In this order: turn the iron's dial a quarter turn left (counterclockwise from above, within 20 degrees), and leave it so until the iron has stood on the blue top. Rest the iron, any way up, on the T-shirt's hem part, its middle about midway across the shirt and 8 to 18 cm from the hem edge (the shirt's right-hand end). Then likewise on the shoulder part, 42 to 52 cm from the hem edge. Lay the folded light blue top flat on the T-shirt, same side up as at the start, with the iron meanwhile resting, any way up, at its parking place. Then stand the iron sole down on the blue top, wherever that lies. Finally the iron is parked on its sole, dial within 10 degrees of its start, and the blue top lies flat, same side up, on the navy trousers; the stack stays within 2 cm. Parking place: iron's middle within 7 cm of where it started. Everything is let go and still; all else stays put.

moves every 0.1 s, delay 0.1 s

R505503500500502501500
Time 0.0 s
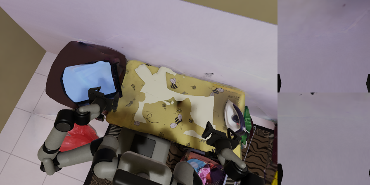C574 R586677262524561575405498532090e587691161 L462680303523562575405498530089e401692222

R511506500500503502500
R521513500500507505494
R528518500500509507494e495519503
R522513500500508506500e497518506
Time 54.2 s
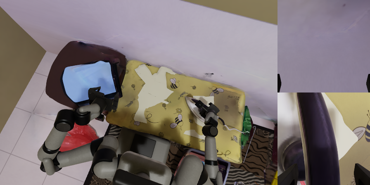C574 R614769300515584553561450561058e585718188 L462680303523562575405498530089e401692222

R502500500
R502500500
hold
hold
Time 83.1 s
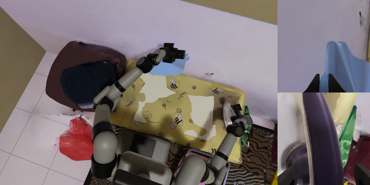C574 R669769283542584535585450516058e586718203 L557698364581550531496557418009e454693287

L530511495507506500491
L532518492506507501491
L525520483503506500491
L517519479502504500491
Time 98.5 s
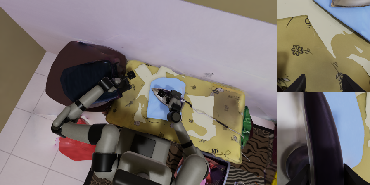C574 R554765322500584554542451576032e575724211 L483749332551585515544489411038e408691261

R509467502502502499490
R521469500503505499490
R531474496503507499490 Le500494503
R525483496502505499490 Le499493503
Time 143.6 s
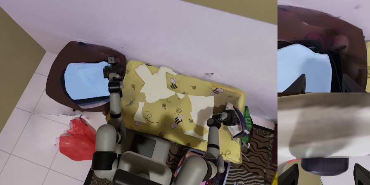C574 R669777279587547485513507599057e588714212 L452738363482561578598516510038e465733251

R493503498499493500500
R493503497499489500500
R494504495499486501500
R496505494499486501500
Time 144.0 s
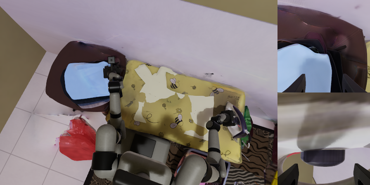C574 R666776279589546494503506600057e590713206 L452738363482561578598516510038e465733251

R499505495498486500500
R501505496498487501500
R502505498498490501500
R504504499499493501500
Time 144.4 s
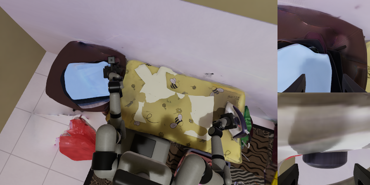C574 R667776277588546508487506599057e593710199 L452738363482561578598516510038e465733251

R502504500499496501500
R500504498
R499504498
R499504499
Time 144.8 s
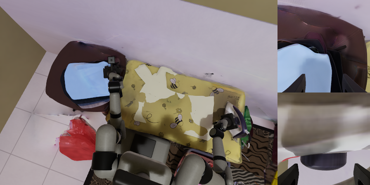C574 R668776278588546513482507598057e594709198 L452738363482561578598516510038e465733251

R499504499
R498504499
R498503500
R499502500
hold
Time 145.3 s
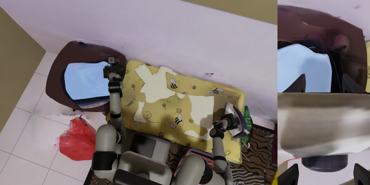C574 R668777278588547513481507598057e594709198 L452738363482561578598516510038e465733251

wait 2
R502501500
R505501499
R506501499
R504500502
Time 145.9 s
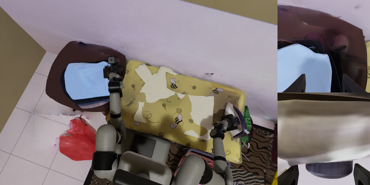C574 R669778276587547513481509598057e594709198 L452738363482561578598516510038e465733251

R504499503
R502499502501500500482
R501500501501500500482
R502498500500500499491
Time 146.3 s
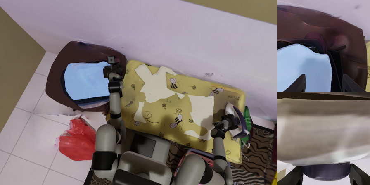C574 R670778277587547514480508598047e593709199 L452738363482561578598516510038e465733251

R502497500500500499492
R501498500500501499492
R501498501
R501498500500502499490
R500500499500504500490
R500500500500507500490
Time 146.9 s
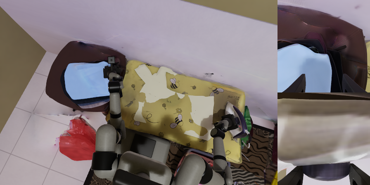C574 R670778277587547513481508598047e593710200 L452738363482561578598516510038e465733251

R501499500500509500490
R501499500500510500490
R501498501500511499490
R500499500500511499490
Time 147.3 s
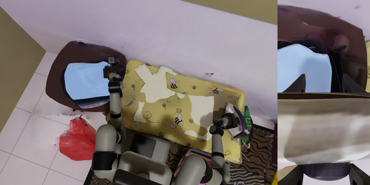C574 R670778277588547503493508599047e592711203 L452738363482561578598516510038e465733251

R500499500500510500490
R501498501501508500490
R501498501501507499490
R501497501501504499514
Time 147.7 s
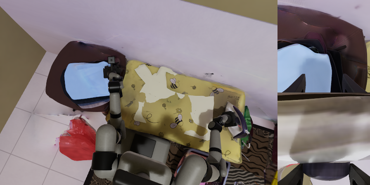C574 R670778278588547492504508600047e589713208 L452738363482561578598516510038e465733251

R500498500500502500510
R500498500500501500507
hold
hold
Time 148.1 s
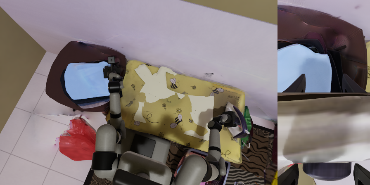C574 R670778277588547490507508599056e589713210 L452738363482561578598516510038e465733251

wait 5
R495498501
R490496501
R480491501501499501500
R473490497501498503500
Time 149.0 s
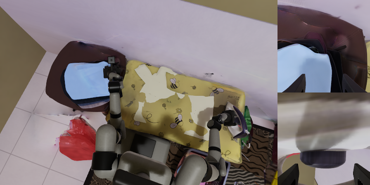C574 R667775279588547490508507599056e590713207 L452738363482561578598516510038e465733251

R468484496501496507500
R468478494502496509500
R476475494502495509500
R483477494502494510500
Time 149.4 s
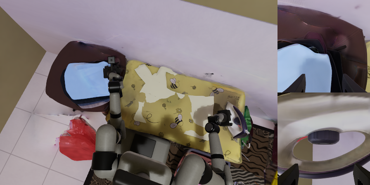C574 R654767279583556497502502600056e594709196 L452738363482561578598516510038e465733251

R489486494501495507500
R492492495500496504500e505490487
R495500496499498503500
R497504497
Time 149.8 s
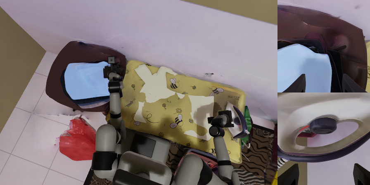C574 R650761277577563502497500600056e598702189 L452738363482561578598516510038e465733251

R499503499
R499502500
R499502500
R499502500
hold
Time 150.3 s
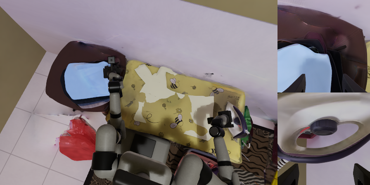C574 R650761277577564502497500600056e598702189 L452738363482561578598516510038e465733251

hold
hold
hold
hold
